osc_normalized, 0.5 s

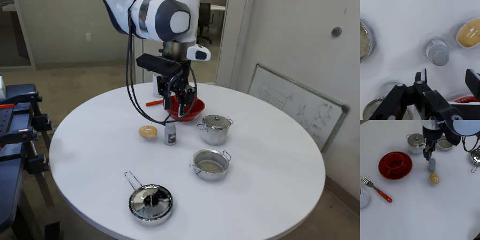R 582 -50 113, -2 -1 -100, -42 91 0, 57. Camera 327 -626 450, 38 77 -51, 91 -40 6

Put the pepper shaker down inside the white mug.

[-0.012, -0.023, -0.251, -0.002, -0.002, 0.003, -0.28]
